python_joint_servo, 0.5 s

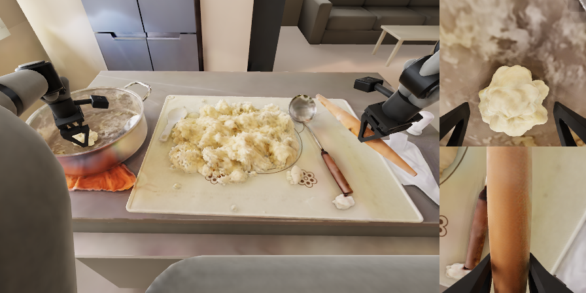R joints -58 73 -52 -108 87 68 5, 457 -306 115, 20 8 -98, 35 -94 -1, 32. L joints -55 43 -42 -44 -13 20 -75, 554 486 28, 0 1 -100, -82 -57 -1, 82. Torso joints 699. Base. Camera 66 61 484, 70 0 -72, 0 -100 0
right.servo_j([-1.009, 1.280, -0.903, -1.877, 1.510, 1.191, 0.086])
right.gripper.move(0.032)
left.servo_j([-0.960, 0.753, -0.730, -0.771, -0.230, 0.342, -1.302])
left.gripper.move(0.082)
torso.move(0.699)
base.move(0.000, 0.000, 0.000)

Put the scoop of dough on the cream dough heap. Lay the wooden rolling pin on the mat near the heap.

right.gripper.move(0.025)
left.servo_j([-0.940, 0.734, -0.703, -0.747, -0.254, 0.329, -1.289])
